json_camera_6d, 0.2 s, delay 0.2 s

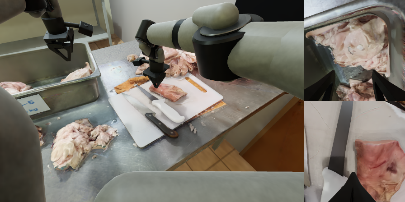R 18 -66 657, 0 67 74, 59 -60 54, 0. L -309 -175 556, -5 61 79, 18 78 -60, 51. Base. Camera 502, 2 -69 -73
{"right": {"position": [0.018, -0.066, 0.657], "rotation": [-0.807, -0.436, 0.398, 0.590, -0.598, 0.543], "gripper": 0.000}, "left": {"position": [-0.309, -0.175, 0.556], "rotation": [0.982, -0.113, 0.149, 0.180, 0.783, -0.596], "gripper": 0.051}, "base": [0.000, 0.000, 0.000]}

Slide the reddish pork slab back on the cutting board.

{"right": {"position": [0.019, -0.061, 0.658], "rotation": [-0.806, -0.434, 0.403, 0.592, -0.590, 0.548], "gripper": 0.000}, "left": {"position": [-0.309, -0.175, 0.556], "rotation": [0.982, -0.113, 0.150, 0.181, 0.782, -0.597], "gripper": 0.051}, "base": [0.000, 0.000, 0.000]}
